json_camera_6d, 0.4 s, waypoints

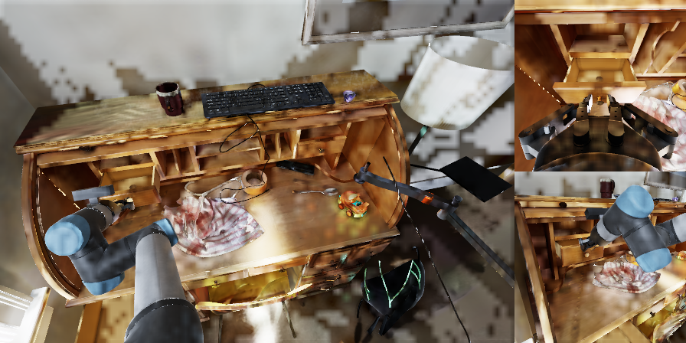R -450 102 786, -16 -13 98, 98 -16 14, 32. Camera 1054, -1 -67 -74
{"arm": {"position": [-0.450, 0.102, 0.786], "rotation": [-0.135, -0.980, -0.149, 0.977, -0.156, 0.143], "gripper": 0.032}}

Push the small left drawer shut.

{"arm": {"position": [-0.455, 0.089, 0.810], "rotation": [-0.138, -0.980, -0.144, 0.977, -0.158, 0.141], "gripper": 0.032}}
